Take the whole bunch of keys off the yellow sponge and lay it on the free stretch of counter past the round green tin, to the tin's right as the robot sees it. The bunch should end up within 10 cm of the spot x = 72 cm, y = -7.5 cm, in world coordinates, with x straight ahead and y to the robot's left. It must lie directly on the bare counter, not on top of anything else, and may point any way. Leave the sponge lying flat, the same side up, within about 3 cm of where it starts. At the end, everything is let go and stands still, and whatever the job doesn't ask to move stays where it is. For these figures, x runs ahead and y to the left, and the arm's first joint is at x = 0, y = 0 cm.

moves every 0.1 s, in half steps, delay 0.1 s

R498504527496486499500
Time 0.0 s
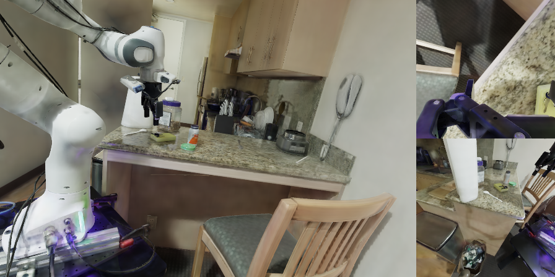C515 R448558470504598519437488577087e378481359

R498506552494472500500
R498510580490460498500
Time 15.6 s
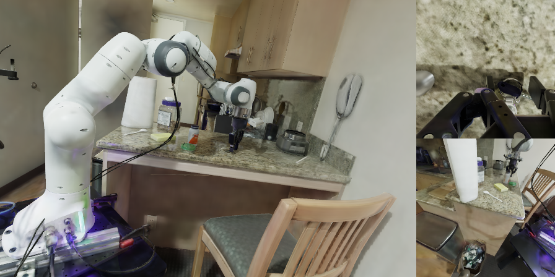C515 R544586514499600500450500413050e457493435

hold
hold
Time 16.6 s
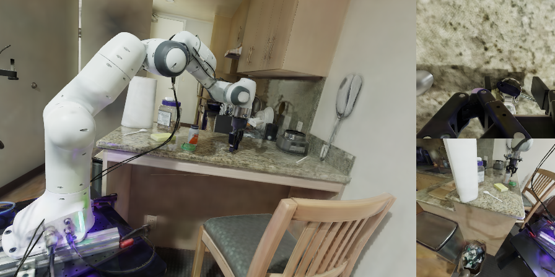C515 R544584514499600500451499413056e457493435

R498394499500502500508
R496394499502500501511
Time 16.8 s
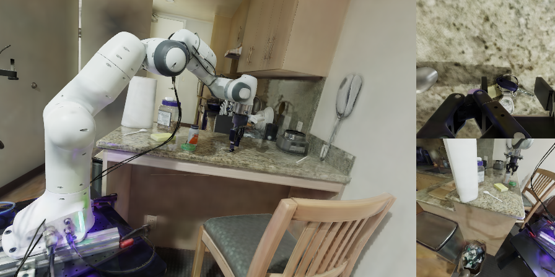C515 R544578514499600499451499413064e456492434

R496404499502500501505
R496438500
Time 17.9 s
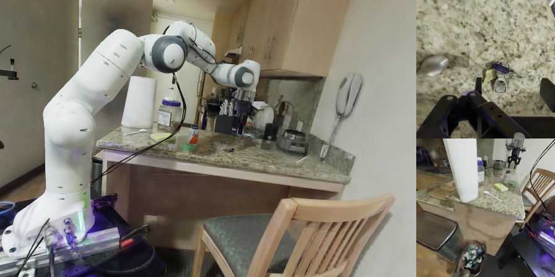C515 R544566514499600499451499413070e455490433

hold
hold
hold
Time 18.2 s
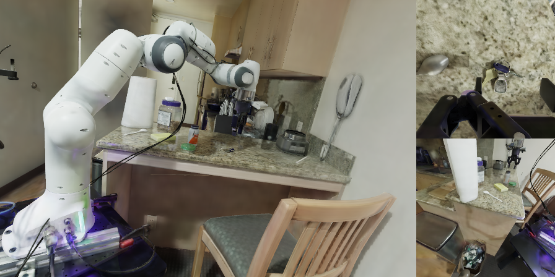C515 R544566514499600500451499413070e455490433

hold
hold
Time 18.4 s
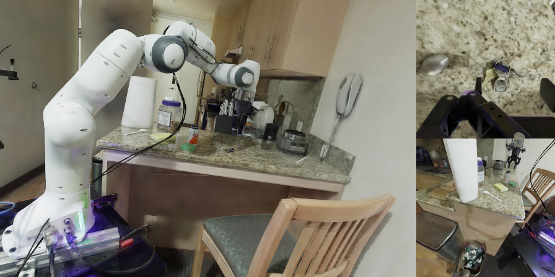C515 R544566514499600500450499413070e455490433

hold
hold
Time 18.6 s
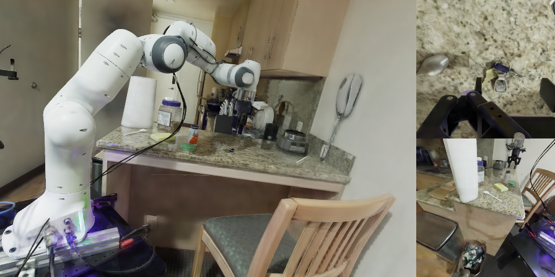C515 R544566514499600500450499413070e455490433

hold
hold
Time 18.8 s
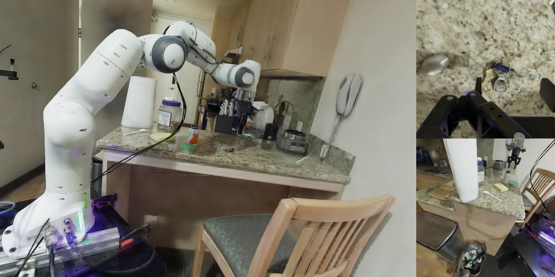C515 R544566514498600500450499413070e455490433

hold
hold
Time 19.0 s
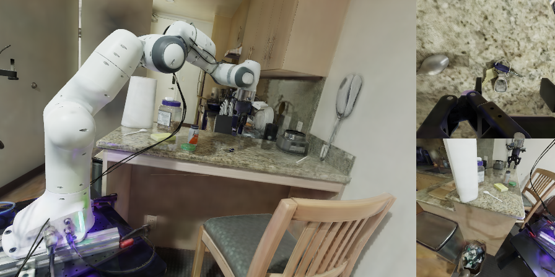C515 R544566514498600500451499413070e455490433

hold
hold
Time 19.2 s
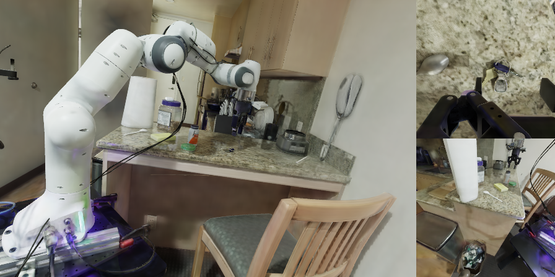C515 R544566514498600500451499413070e455490433

hold
hold
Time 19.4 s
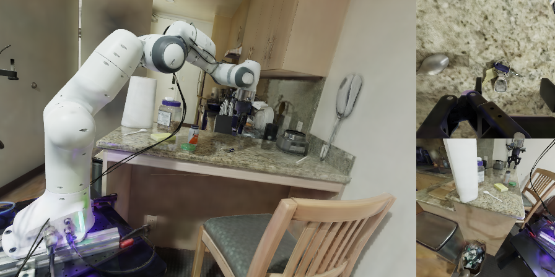C515 R544566514498600500451499413070e455490433

hold
hold
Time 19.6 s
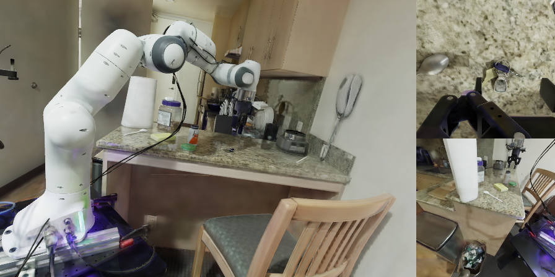C515 R544566514498600500451499413070e455490433

done
